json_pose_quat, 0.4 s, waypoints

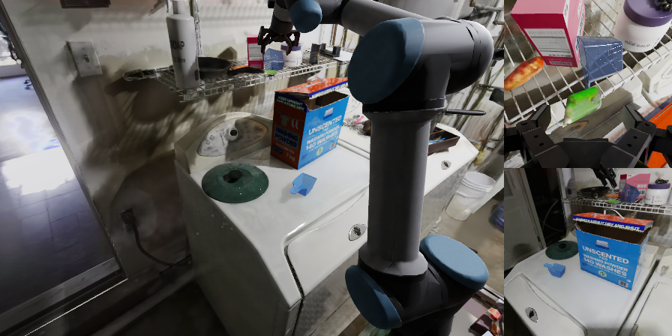R 758 -151 401, 51 -26 -82, -49 -87 -2, 85. Camera -3 519 560, 66 -50 -56, -59 -81 2
{"arm": {"position": [0.758, -0.151, 0.401], "rotation": [0.065, 0.922, -0.246, 0.294], "gripper": 0.085}}

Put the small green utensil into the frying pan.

{"arm": {"position": [0.753, -0.137, 0.395], "rotation": [0.074, 0.924, -0.247, 0.282]}}
